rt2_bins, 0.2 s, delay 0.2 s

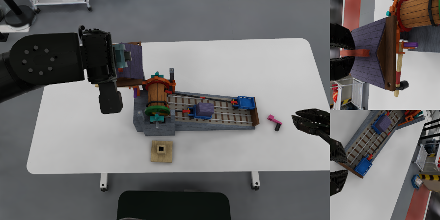R 395 -368 223, 60 43 -67, 58 -82 0, 14. L 557 158 296, 59 5 -81, -9 100 -1, 12. Camera 146 -4 860, 39 4 -92, 2 -100 -4

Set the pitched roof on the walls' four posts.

0 128 128 128 128 128 128 212 119 115 133 129 127 125 255
